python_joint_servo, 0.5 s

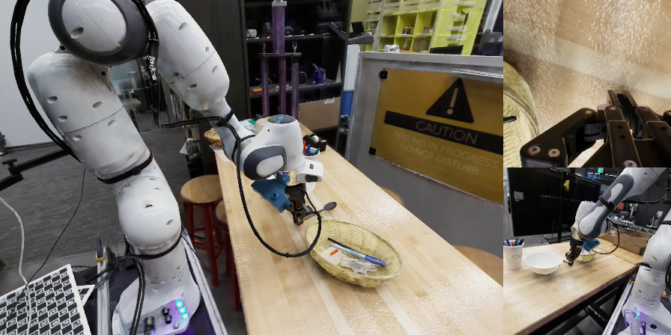R joints 0 -14 -2 -164 1 161 -5, 401 -14 24, 19 1 -98, -2 100 0, 11. Camera 3 -513 543, 39 80 -46, 88 -47 -6
arm.servo_j([0.000, -0.249, -0.041, -2.870, 0.015, 2.818, -0.083])
arm.gripper.move(0.011)

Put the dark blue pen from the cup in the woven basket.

arm.servo_j([-0.016, -0.247, -0.023, -2.891, 0.008, 2.849, -0.057])
arm.gripper.move(0.024)
